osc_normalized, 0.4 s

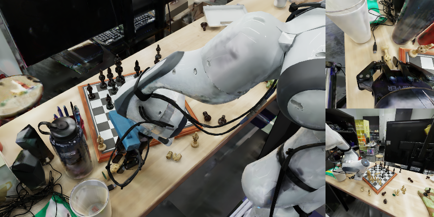R 416 217 22, 16 61 -77, 96 -27 -2, 38. Camera -16 432 798, 49 -46 -74, -69 -73 0

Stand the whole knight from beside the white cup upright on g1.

[-0.002, 0.002, -0.003, 0.000, 0.000, 0.000, 0.15]
